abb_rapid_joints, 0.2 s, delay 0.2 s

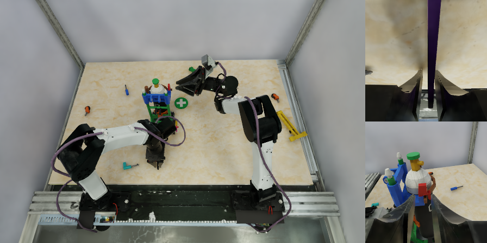R joints 20 121 71 83 -63 37, 414 -1 241, 8 96 26, 99 -5 -13, 24. L joints -48 97 56 -47 0 -45, 157 100 15, 1 -1 -100, -4 -100 1, 19. Camera -158 -46 946, 49 4 -87, 1 -100 -4
T_ROB_R: MoveAbsJ [19.6,121.4,70.9,83.4,-63.1,36.7], vmax, fine, tool0;
T_ROB_R: g_MoveTo 23.5;
T_ROB_L: MoveAbsJ [-47.7,97.3,55.5,-47.0,-0.5,-45.4], vmax, fine, tool0;
T_ROB_L: g_MoveTo 18.6;

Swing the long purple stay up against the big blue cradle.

T_ROB_R: g_MoveTo 22.2;
T_ROB_L: MoveAbsJ [-48.8,97.4,54.7,-47.7,-0.8,-46.5], vmax, fine, tool0;
T_ROB_L: g_MoveTo 13.7;
